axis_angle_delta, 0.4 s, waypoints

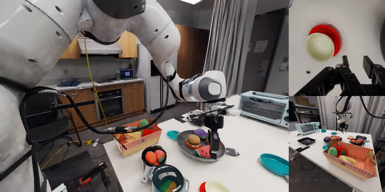R 583 -178 105, -23 -20 -95, 84 45 -30, 28. Camera 114 -322 486, 60 75 -28, 78 -63 -3

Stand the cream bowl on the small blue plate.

position: -2.9 -2.8 -0.7; rotation: -0.81 0.34 -0.48 4.7; gripper: 2.7
